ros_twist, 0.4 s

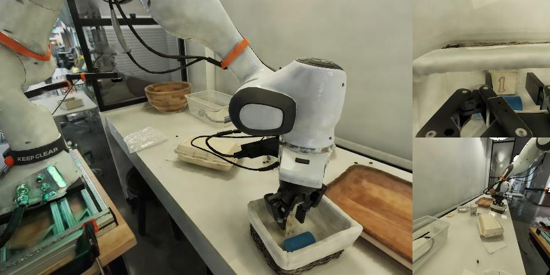R 380 -552 39, 1 -1 -100, 92 -39 1, 47. Camera 34 -681 430, 57 68 -45, 75 -66 -5

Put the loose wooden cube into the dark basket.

twist: {linear: {x: 0.000, y: -0.001, z: 0.232}, angular: {x: 0.01, y: -0.01, z: 0.00}}
gripper: {position: 0.046}
